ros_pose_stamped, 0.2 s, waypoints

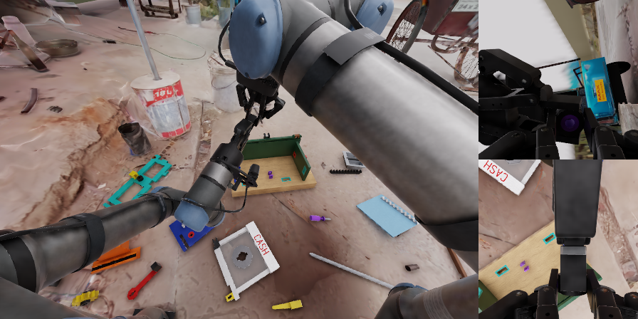R 514 -3 457, 5 22 -97, 38 90 23, 28. L 505 1 454, 88 -43 21, 29 12 -95, 28. Camera 94 4 750, 66 6 -75, 6 -100 -3
right_pose: {position: {x: 0.5139, y: -0.0031, z: 0.4566}, orientation: {x: 0.194, y: 0.974, z: 0.116, w: 0.002}}
right_gripper: {position: 0.0284}
left_pose: {position: {x: 0.5050, y: 0.0009, z: 0.4539}, orientation: {x: -0.266, y: 0.568, z: -0.606, w: 0.489}}
left_gripper: {position: 0.0280}

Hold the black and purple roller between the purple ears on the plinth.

right_pose: {position: {x: 0.5143, y: -0.0035, z: 0.4569}, orientation: {x: 0.192, y: 0.974, z: 0.118, w: 0.002}}
right_gripper: {position: 0.0000}
left_pose: {position: {x: 0.5048, y: 0.0005, z: 0.4538}, orientation: {x: -0.265, y: 0.568, z: -0.608, w: 0.487}}
left_gripper: {position: 0.0000}
